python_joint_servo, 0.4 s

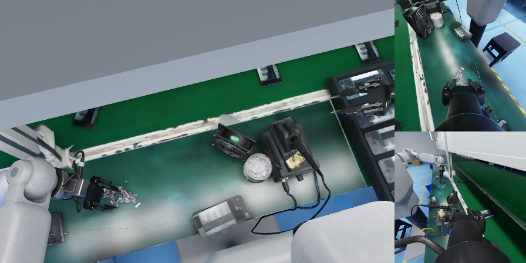R joints -29 -24 -7 104 74 -3 -71, 361 -298 243, 25 77 -59, 95 -30 1, 40. L joints 140 3 -100 -102 -26 -14 86, 300 344 31, -19 -42 -89, -91 42 0, 42. Camera 135 136 1042, 29 -8 -95, -26 -97 0
right.servo_j([-0.509, -0.413, -0.122, 1.818, 1.293, -0.044, -1.236])
right.gripper.move(0.040)
left.servo_j([2.437, 0.046, -1.752, -1.788, -0.452, -0.237, 1.506])
left.gripper.move(0.042)

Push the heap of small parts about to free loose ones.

right.servo_j([-0.509, -0.413, -0.121, 1.818, 1.293, -0.047, -1.237])
left.servo_j([2.446, 0.040, -1.746, -1.814, -0.441, -0.217, 1.482])
left.gripper.move(0.013)
